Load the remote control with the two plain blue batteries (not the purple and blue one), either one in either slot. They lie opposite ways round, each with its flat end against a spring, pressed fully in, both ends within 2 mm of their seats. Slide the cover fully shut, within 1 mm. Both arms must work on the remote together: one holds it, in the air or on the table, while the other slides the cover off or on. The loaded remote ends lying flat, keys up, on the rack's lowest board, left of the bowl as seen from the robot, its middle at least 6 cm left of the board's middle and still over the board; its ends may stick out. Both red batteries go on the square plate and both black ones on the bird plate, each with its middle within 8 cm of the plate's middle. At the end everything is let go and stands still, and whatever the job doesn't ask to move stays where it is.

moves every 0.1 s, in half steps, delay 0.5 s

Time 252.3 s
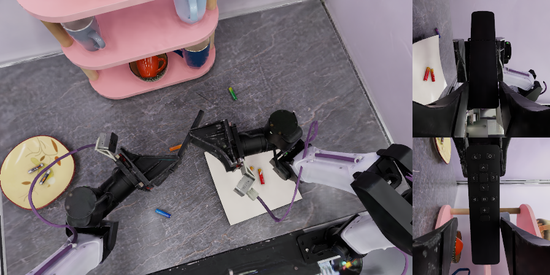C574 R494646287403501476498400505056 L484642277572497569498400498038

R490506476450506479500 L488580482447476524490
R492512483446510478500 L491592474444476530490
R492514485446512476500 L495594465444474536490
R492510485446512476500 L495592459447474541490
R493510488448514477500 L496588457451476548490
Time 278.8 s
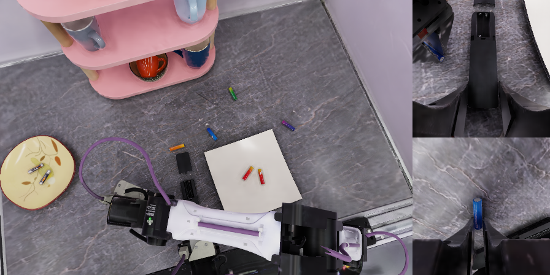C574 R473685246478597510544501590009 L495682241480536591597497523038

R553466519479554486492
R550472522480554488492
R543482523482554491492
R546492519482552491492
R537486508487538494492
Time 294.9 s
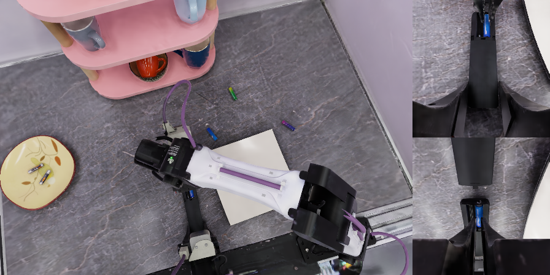C574 R487678269496599512598501522005 L495682240480536591597497522038

R532490540486470498519
R531490544486470498500
R527490543485470500500
R520488541485470502500
R516486517485476502500
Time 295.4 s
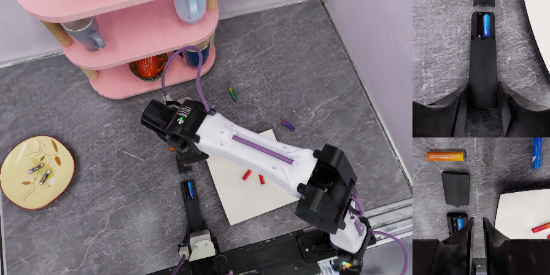C574 R494675287498599513594498534029 L495682240480536591597497522038

R513484506482478503500
R507482496482480503500
R504480495484480506500
R504482495484484506500
R506482487482486505500
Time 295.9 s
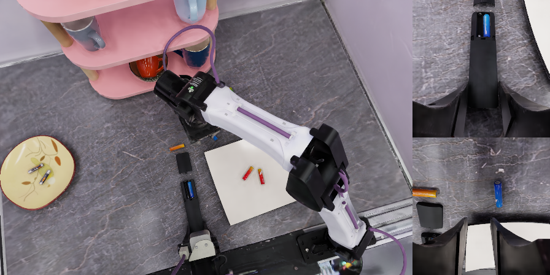C574 R499678301499599513590495544029 L495682240480536591597497522038

R500480485484488506500
R499480483484490506500
R499480481482490505500
R499480481483490508500
R498480479483492508500
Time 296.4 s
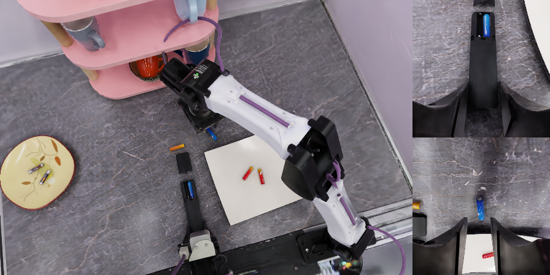C574 R501678307499599513586494551029 L495682240480536591597497522038

R498480470481494507500
R493478467483494508500
R491478464483496508500
R491478464483496508500
R490478464483496508500
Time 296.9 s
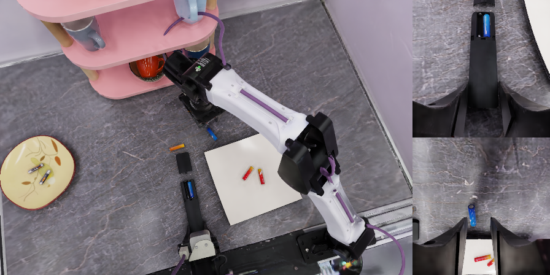C574 R502679311499599512584494554029 L495682240480536591597497522038

R491478466486496506500
R491482473488498507500
R493488479493498504500
R493490488
R495490495
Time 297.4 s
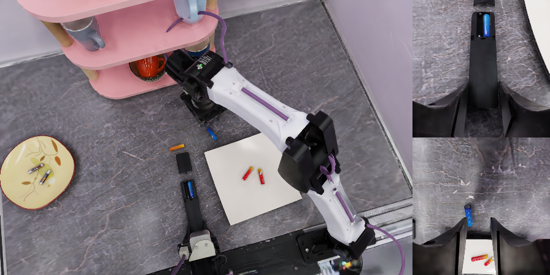C574 R502678310499600509583496555029 L495682240480536591597497522038

R496490501
R497492503
R497492503
R497492503
R497492503
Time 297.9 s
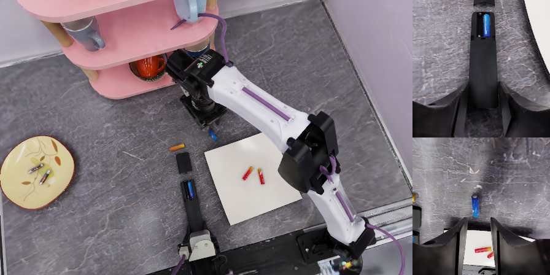C574 R502678307497600504583500556029 L495682240480536591597497522038

R497492503
R497492503
R496494501
R498496501
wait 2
R499504502
R499504502
R502504501
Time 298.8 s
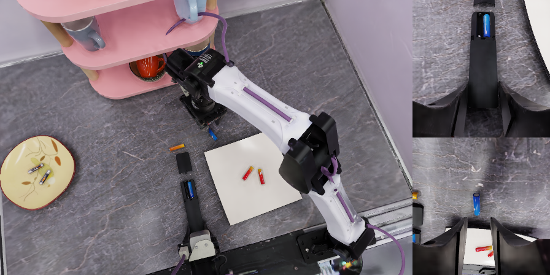C574 R502676307496600504583500556029 L495682240480536591597497522038

R502504501
R502504501
R502504501
R502504499
R501520498
R499534498
R497540495
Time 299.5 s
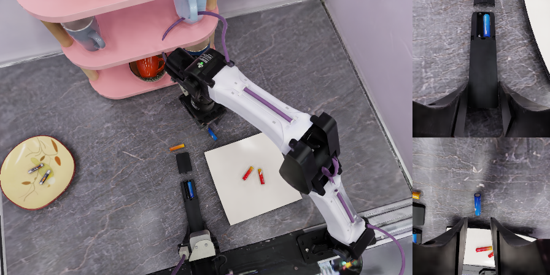C574 R501676307496600505583501556029 L495682240480536591597497522038

R500542494
R497536495
R497536495
R499532496
R501532496
R504532495
R504534495
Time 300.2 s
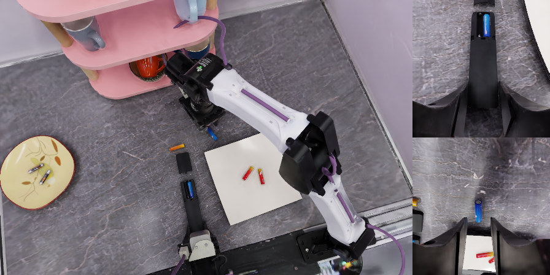C574 R501681307495600505583501556029 L495682240480536591597497522038

R504530495
R504524495
R504522493
R506520493495500496500
R509520492495500495500
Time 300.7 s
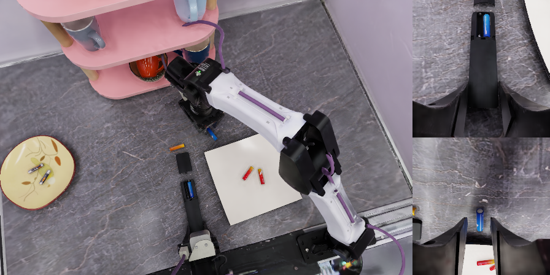C574 R500684307495600506582501557029 L495682240480536591597497522038

R507518491495500495500
R506518493495500495500
R506516493
R506516493
R505514495
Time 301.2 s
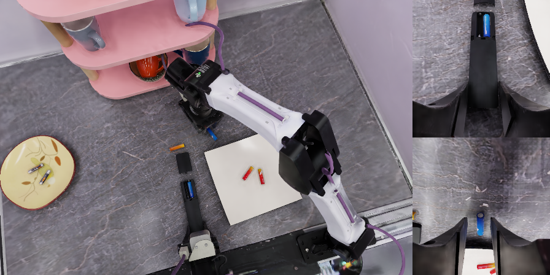C574 R500685307494600506582501557029 L495682240480536591597497522038

R505510495
R505504497
R503500497
R503500497
R503500497
R503500497
hold
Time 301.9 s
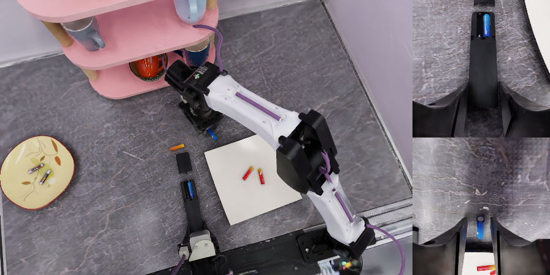C574 R500687307496600505582501557029 L495682240480536591597497522038

R502500499500502500471
R502500501500502500471
R500500500500502500481
R500500500499500502492
R500500500499500502492
R500500500500500500492
R500476500502504501492
R500454500506506500492
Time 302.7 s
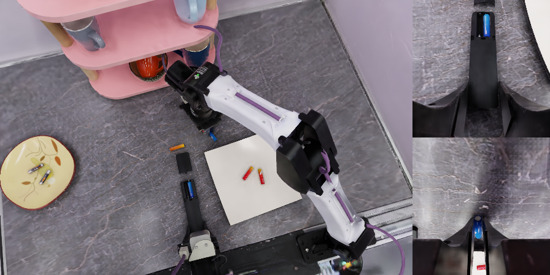C574 R501687306496600505582500557009 L495682240480536591597497522038

R497420495515512500492
R492386491523518500492
R477376473531522507492
R462372458538524513492
R459388453537522515492
R460430445533524516492
R457470446532526518492
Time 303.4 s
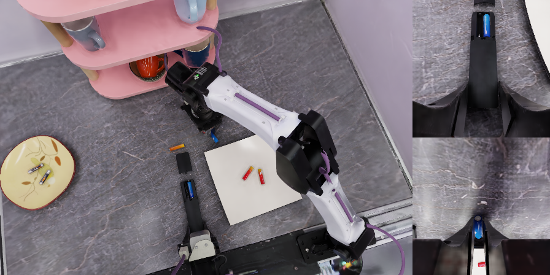C574 R503686304502600504585496553009 L495682240480536591597497522038

R460492449531528517492
R452490451533528522492
R439482458535528529492
R440476462536526533492
R449470481531522530492
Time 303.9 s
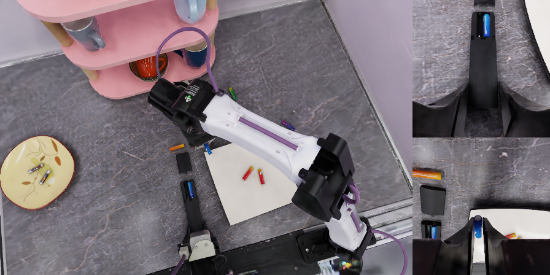C574 R498673291501598519589490544009 L495682240480536591597497522038

R453468491527520529492
R455468498525518528492
R462470495521518527492
R466468495520514524492
R464464494518512524492
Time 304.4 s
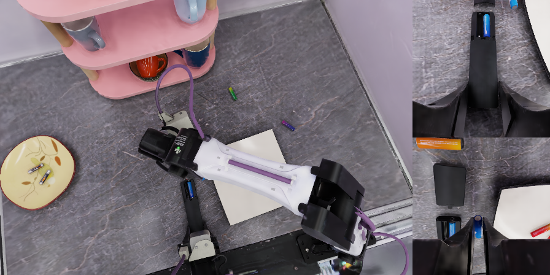C574 R493679276501595530594489534009 L495682240480536591597497522038

R465462498518510524492
R468462501517510521492
R470464502517508521492
R469468499515508521492
R471470500513506520492
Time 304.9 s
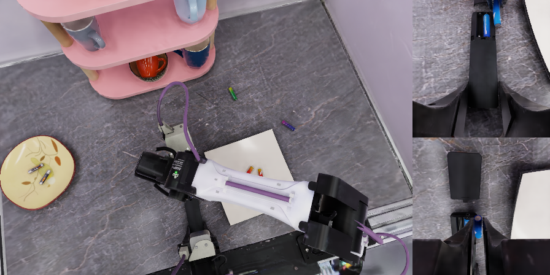C574 R490680271497593536596493526009 L495682240480536591597497522038

R470470502512504518492
R474472505510504517492
R473472507508502517492
R473472507506502516492
R473472507506502516492
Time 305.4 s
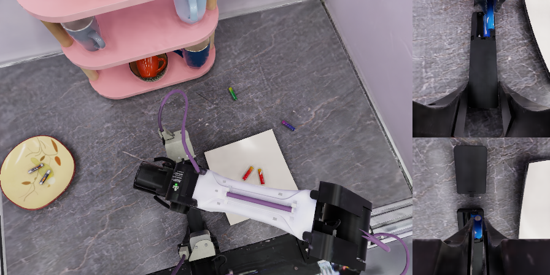C574 R489680270496591542597495522009 L495682240480536591597497522038

R474474505506502514492
R480476505505502512492
R492480506505500505492
R500486508
R504492507
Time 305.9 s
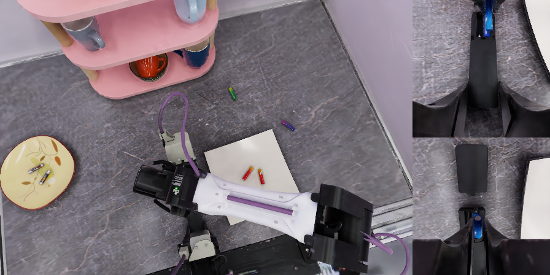C574 R487679270493590543598497521009 L495682240480536591597497522038

R505498505
R505498505
R503500503
R503500503
hold
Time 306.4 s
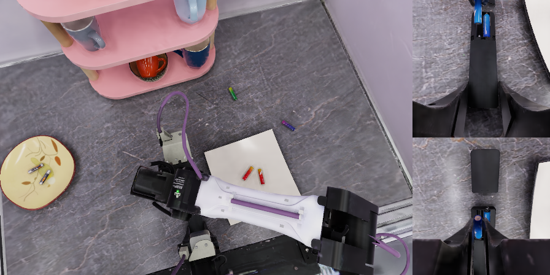C574 R485676270489589545598502520009 L495682240480536591597497522038

R504510501497500497492
R503520503494500498492
R503526503492500498492
R503528503492500498492
R502534501492500498492
R502540494492500498492
R500540485492498498492
R504540480491498495492
R506540479491498495492
